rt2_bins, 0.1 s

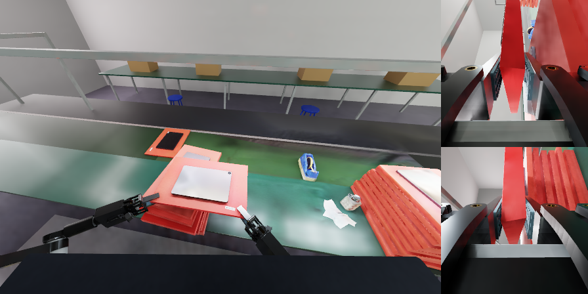R 374 -81 258, 82 57 0, 0 0 -100, 21. L 431 282 259, 43 -90 0, 0 0 -100, 21. Base. Camera 108 2 835, 76 0 -65, 1 -100 0

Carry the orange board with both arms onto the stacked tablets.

0 130 132 128 128 128 128 255 130 132 128 128 128 128 255 128 128 128
